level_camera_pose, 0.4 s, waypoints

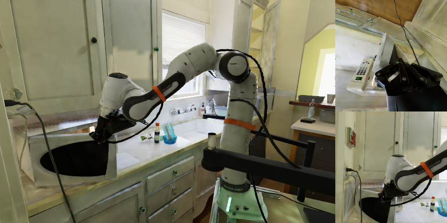R -311 319 736, -36 91 20, -51 -2 -86, 0. Camera 549, 0 21 98, 100 0 0
R422580434464591520449498414000

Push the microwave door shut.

R421579458453583531445500416000
